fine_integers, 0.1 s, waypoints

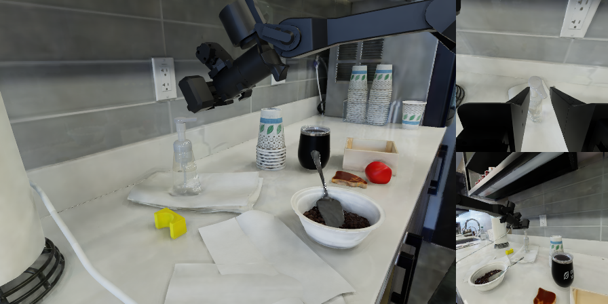R 557 235 218, 83 27 -48, 32 -95 1, 28. Camera 59 535 302, 76 -58 -31, -61 -79 -3
55716,23528,21770,-25438,-4234,-15060,2780

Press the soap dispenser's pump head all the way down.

58136,24492,21543,-25427,-4186,-15108,2827
